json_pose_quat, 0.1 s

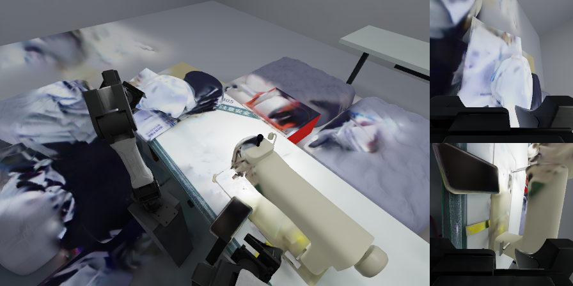R 71 -71 289, 82 -3 -57, 56 -8 82, 72. L 287 727 321, 59 49 -64, 76 -7 65, 63. Camera -118 -3 922, 53 38 -76, 60 -80 1
{"right": {"position": [0.071, -0.071, 0.289], "rotation": [0.326, 0.655, 0.596, 0.332], "gripper": 0.072}, "left": {"position": [0.287, 0.727, 0.321], "rotation": [0.064, 0.600, 0.678, 0.419], "gripper": 0.063}}

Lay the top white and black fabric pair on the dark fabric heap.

{"right": {"rotation": [0.327, 0.654, 0.596, 0.332], "gripper": 0.074}, "left": {"position": [0.301, 0.761, 0.317], "rotation": [0.044, 0.671, 0.624, 0.398]}}
